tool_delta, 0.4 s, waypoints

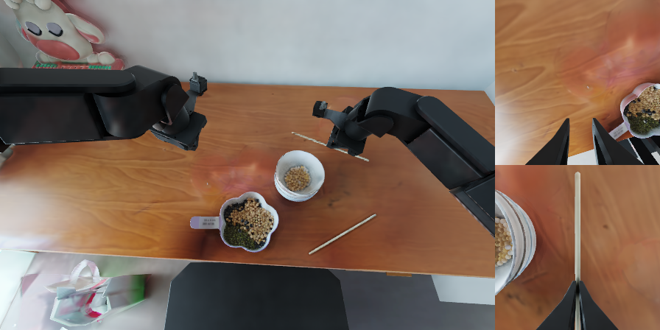R 216 472 327, -23 95 19, 42 -8 90, 3. L -130 399 279, 6 99 13, 90 0 -43, 23. Base. Camera 567, 0 87 49, 100 0 0

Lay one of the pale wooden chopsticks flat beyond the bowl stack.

R633536558506502467497 L500500500500500500501 B500500500
